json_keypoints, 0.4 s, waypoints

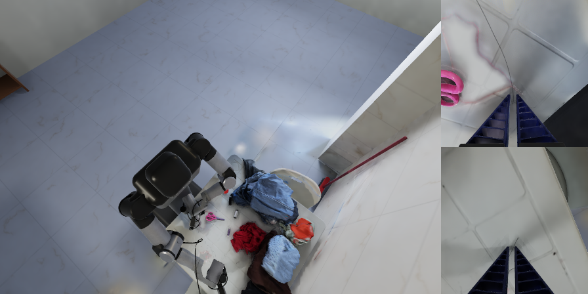R 490 -222 21, 17 -9 -98, -47 -89 0, 11. L 124 -9 11, -1 0 -100, -86 -51 0, 11. Camera 440 -126 1597, -29 35 -89, 77 64 0
{"right": {"points": [469.6, -211.0, 138.8, 497.4, -208.2, 21.1, 483.2, -235.3, 21.0]}, "left": {"points": [124.7, -9.4, 131.2, 110.6, -17.4, 11.3, 137.6, -1.3, 11.1]}}

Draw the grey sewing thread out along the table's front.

{"right": {"points": [468.0, -211.5, 139.0, 494.6, -207.9, 21.1, 480.3, -235.1, 21.0]}, "left": {"points": [124.2, -9.0, 131.2, 110.7, -17.0, 11.3, 137.4, -1.7, 11.2]}}
